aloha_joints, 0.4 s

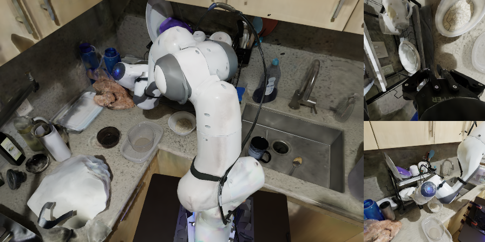R joints 28 20 11 -119 -65 140 23, 550 335 167, 56 -23 -79, -72 33 -61, 26. Camera -328 55 997, 65 11 -75, 16 -99 -1
[0.495, 0.346, 0.193, -2.072, -1.135, 2.437, 0.404, 0.30]

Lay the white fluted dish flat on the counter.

[0.501, 0.497, 0.138, -1.902, -1.228, 2.410, 0.420, 0.29]
